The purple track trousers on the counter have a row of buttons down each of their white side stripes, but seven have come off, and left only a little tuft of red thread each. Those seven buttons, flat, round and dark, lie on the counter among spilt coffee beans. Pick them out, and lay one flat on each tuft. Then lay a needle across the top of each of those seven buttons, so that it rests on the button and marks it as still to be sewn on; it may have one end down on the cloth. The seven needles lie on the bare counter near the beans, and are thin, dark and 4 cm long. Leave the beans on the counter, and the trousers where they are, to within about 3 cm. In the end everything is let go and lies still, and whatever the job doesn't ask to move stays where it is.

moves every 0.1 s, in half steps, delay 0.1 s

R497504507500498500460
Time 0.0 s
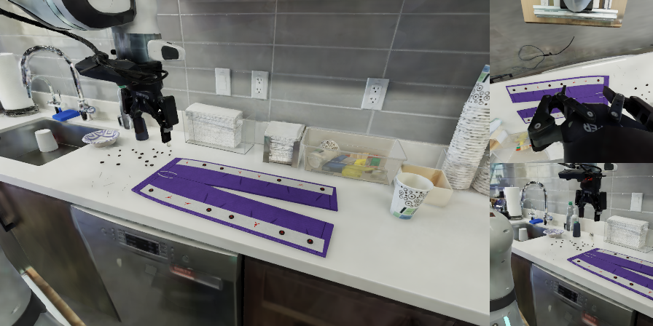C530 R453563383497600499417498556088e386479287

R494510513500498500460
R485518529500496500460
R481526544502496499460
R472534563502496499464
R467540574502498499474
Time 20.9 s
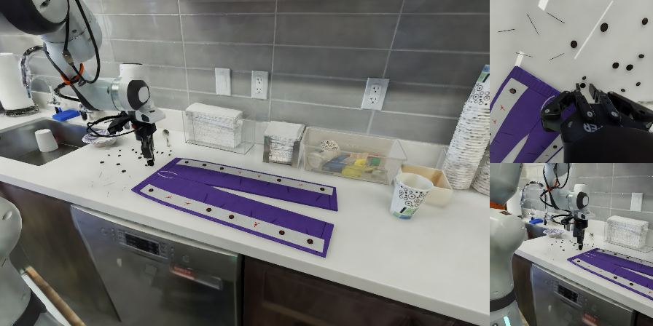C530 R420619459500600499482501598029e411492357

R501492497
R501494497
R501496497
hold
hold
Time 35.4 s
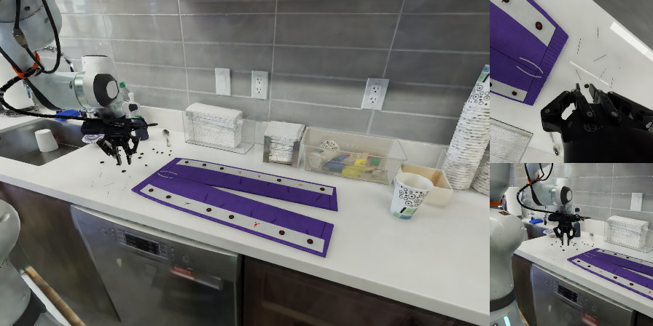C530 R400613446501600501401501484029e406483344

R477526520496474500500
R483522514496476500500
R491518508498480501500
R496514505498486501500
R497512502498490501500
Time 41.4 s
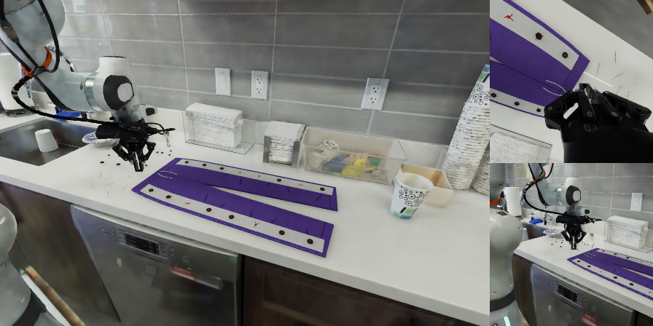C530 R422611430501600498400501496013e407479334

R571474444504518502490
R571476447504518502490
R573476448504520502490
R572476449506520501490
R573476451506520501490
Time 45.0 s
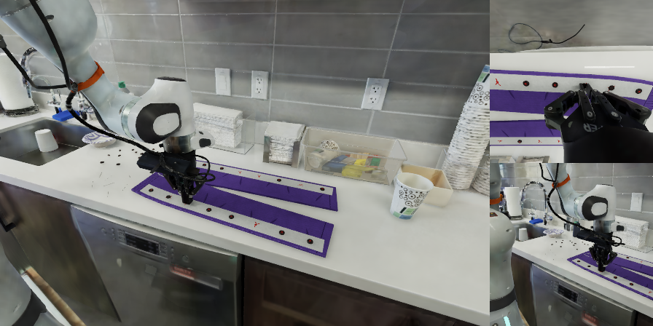C530 R465618398501600500409501541013e413477324

hold
hold
hold
R498500497
hold
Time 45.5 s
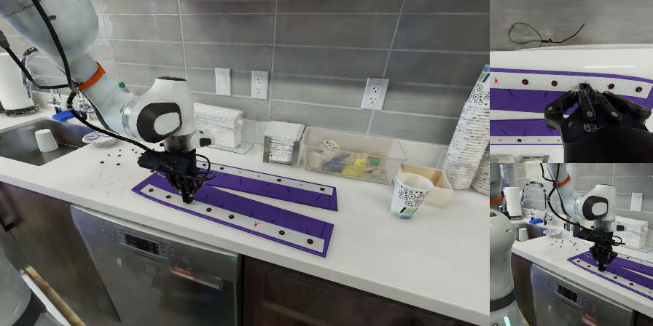C530 R465619398501600499409501541013e413477325

hold
hold
hold
hold
R500502500
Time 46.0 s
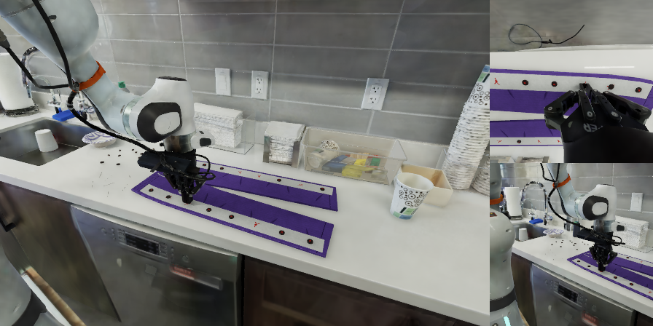C530 R465619398500600499409501541013e413477325

R501506502
R501506502
R501506502
R502506503503500501516
R502504503503500501516
R502504503502500499516
R504502502502498499508
R504502502
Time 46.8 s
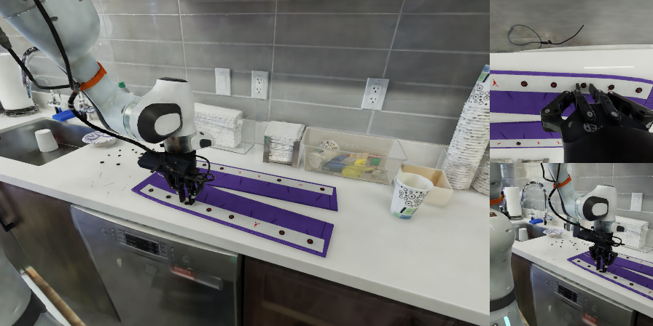C530 R464619398499600499409500541029e414477325

R504500502
hold
hold
hold
hold
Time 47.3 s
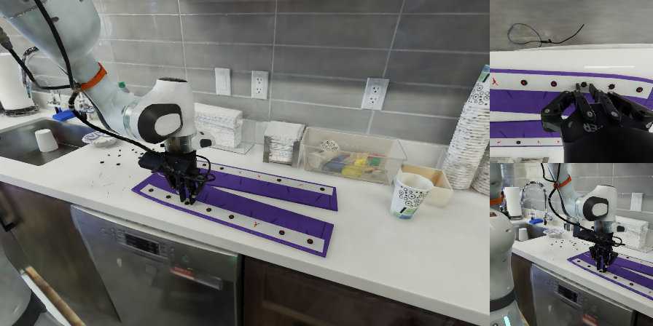C530 R465619398500600499409500541029e414477325

hold
R499488498
R499476498
R496458505
R489444509
R478440517
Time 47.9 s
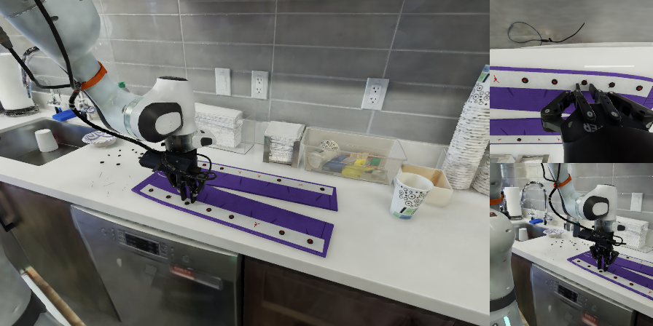C530 R466616400501600501408500540029e413477325

R464442526
R448452538497500502500
R439462549
R428474558497502502500
R425482565
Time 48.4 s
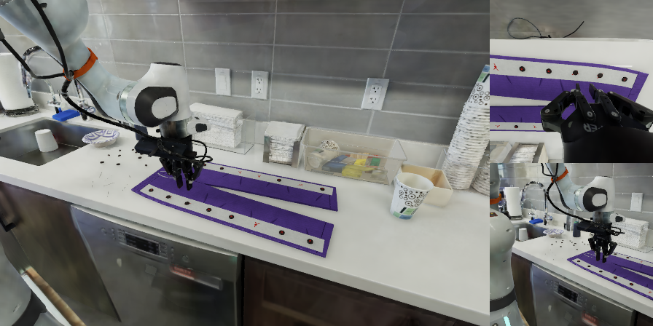C530 R460610408501600501407501537029e411476324

R425488568495504503500
R427494571495504503500
R431498573495504503500
R431500573495504503500
R431500573494506502500
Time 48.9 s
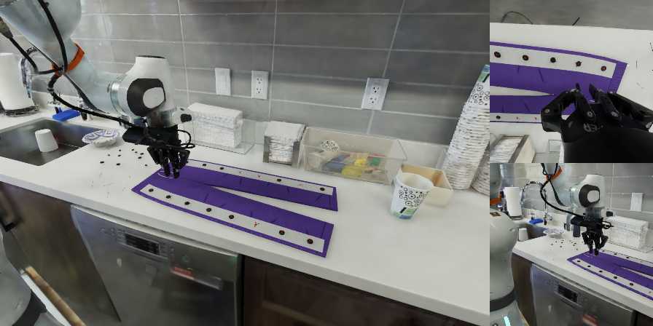C530 R448609421501600503406500535029e410477328

R432500575492506503500
R432500575492506503500
R435500576493504500500
R436500575493504500500
R438500573492504498500
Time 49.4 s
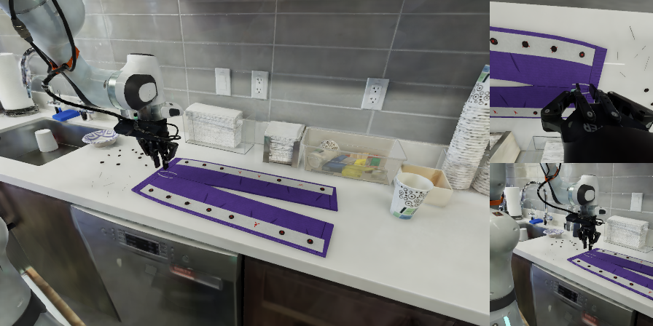C530 R436609435499600503406498535029e411480336

R440500572492504498500
R440500572493502497500
R440500572492502495500
R440500572492502495500
R441500574492504495500
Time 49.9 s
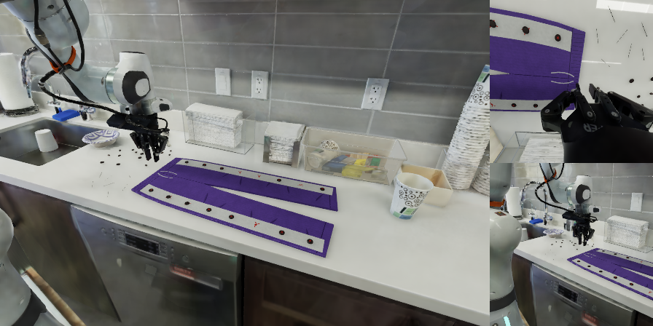C530 R424609449498600503406497533029e411484345

R441500574492504495500
R442502573492504495500
R441504574492504495500
R444510572492504495500
R446514571492504495500
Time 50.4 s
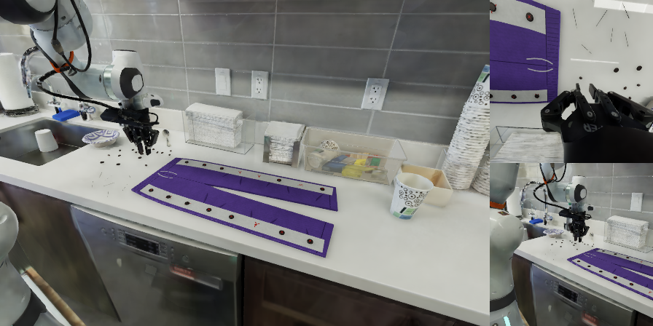C530 R413609462497600502405497532029e411490354

R453522564494504494500
R457526559494502494500
R465528546493502493500
R472528537493502493500
R480524527493504493500
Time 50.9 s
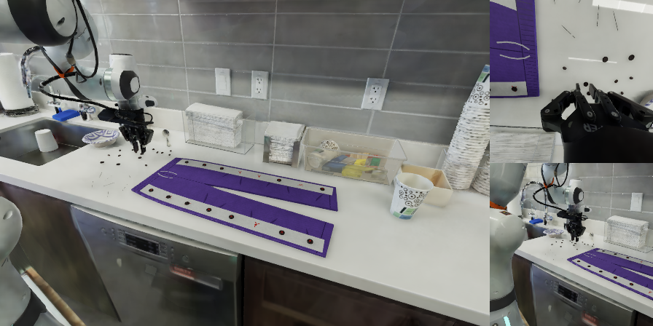C530 R405615473497600502405496531029e410497363

R486520519493504493500
R492516510493504493500
R495512503493504493500
R497508499496506493500
R498506497496506493500
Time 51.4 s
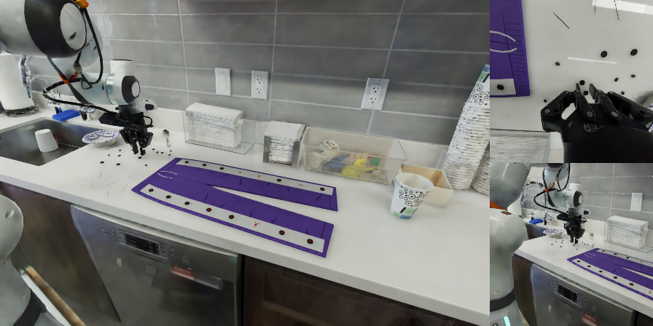C530 R403618476497600501405496530029e410500367

R500506496496506493500
R500506496496504493500
R498508497496504493500
R499508498497504492500
R499508498497504492500
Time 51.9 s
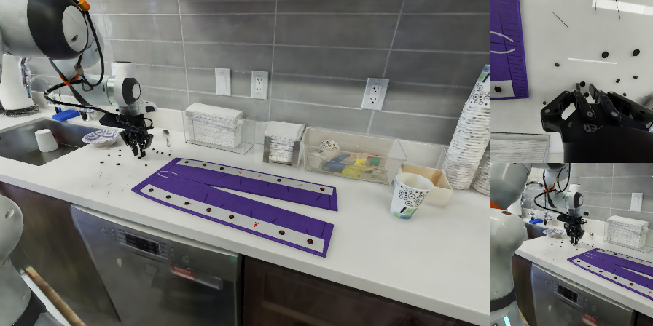C530 R403620475496600500405496531029e410501367

R500508500497504492500
R500506500497504492500
R498506501497506492500
R499506498499506491500
R500504496499506491500
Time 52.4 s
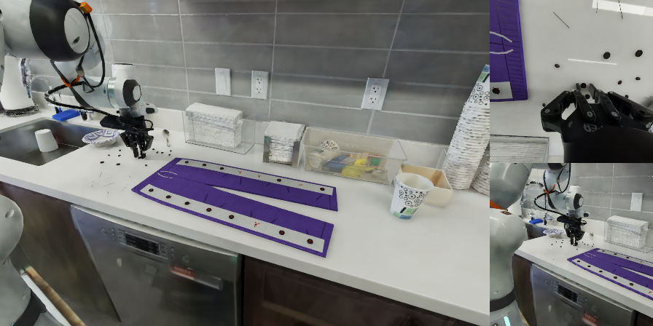C530 R403621475497600500405497531029e410502368

R498504494499504491500
R499506491500504493500
R499506491500504493500
R499506491500504493500
R499506491498504494500
R499506491498504494500
R499506491498504494500
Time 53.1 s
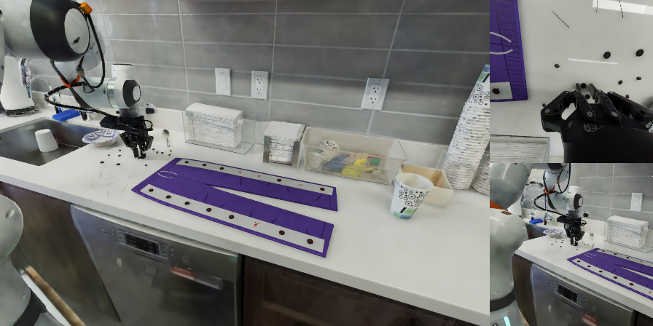C530 R403621475498600500405498531029e410502368

R499504491498504494500
R498504489
R498504489
R498504489
R499504491
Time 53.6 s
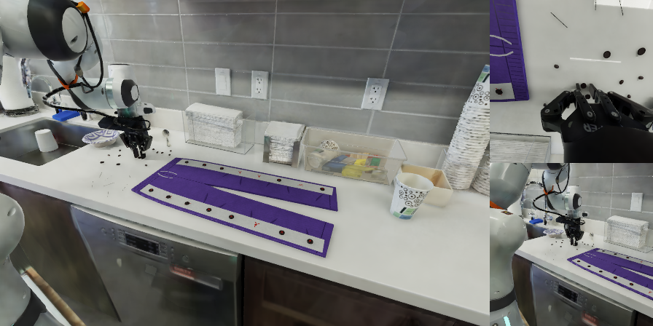C530 R403621475500600500406500533029e409502368

R499504491
R499504491
R499504491
R499504491498498501471
R499504491498498501471
R501504490498498501473
R505506490497500499484
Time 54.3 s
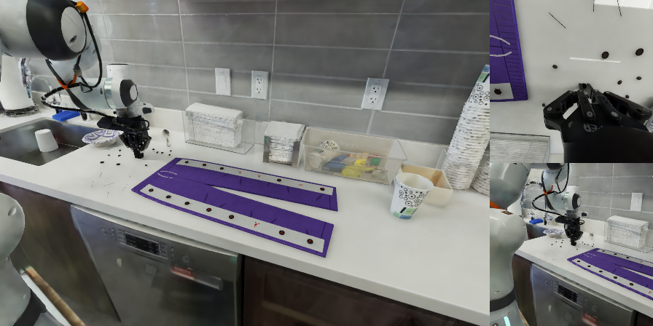C530 R402621475500600501406500533013e409501368

R508506490497500499487
R508506490497500499487
R508506490497500499487
R508506490
R508506490
R508506490
R508506490
R508490490
R508474490
R514454489
R521434489
R535424487
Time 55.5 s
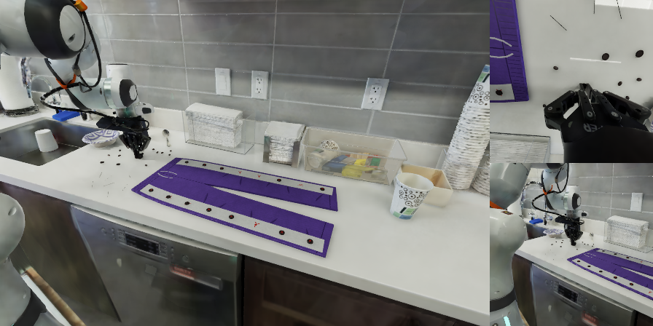C530 R403620474501600500406501533013e409500367

R545418485498502501490
R562428479
R575440476
R584454472
R588462470499498506490
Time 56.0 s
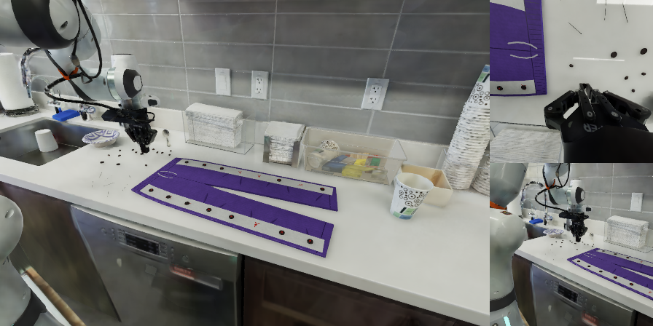C530 R415613471503600500407503536013e411496362

R588466467500498507490
R588468470500496507490
R586468471502496506490
R585468476503496508490
R583470477503496508490
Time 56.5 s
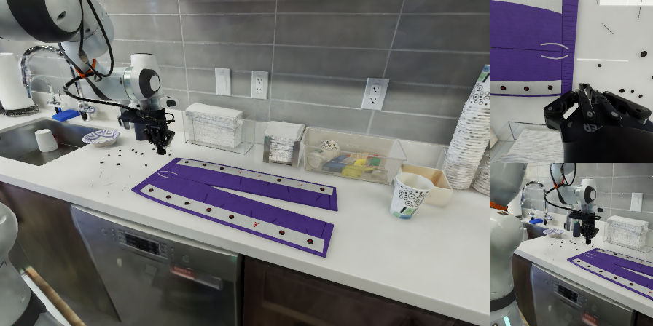C530 R434612464503600498407503537013e416494359

R584470479504496507490
R585472481504496507490
R585472481506496506490
R586472482506496506490
R587472484506496506490
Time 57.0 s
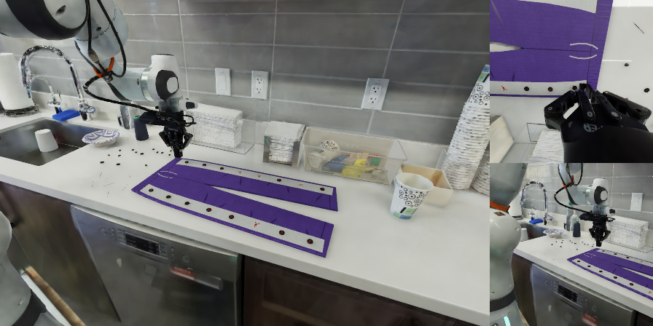C530 R450613458502600497408503538013e420493356

R587472487506496506490
R587472487506496506490
R588472489506496506490
R589472490506496506490
R589472495508496505490
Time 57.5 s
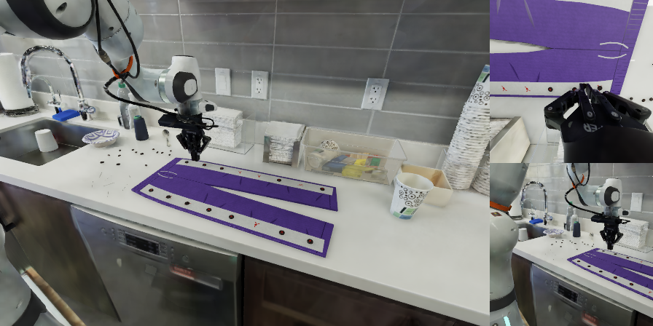C530 R467613451502600496408503539013e425493354

R590472496508496505490
R593474500508496505490
R594476501506496506490
R595484503506496506490
R593490504506496506490
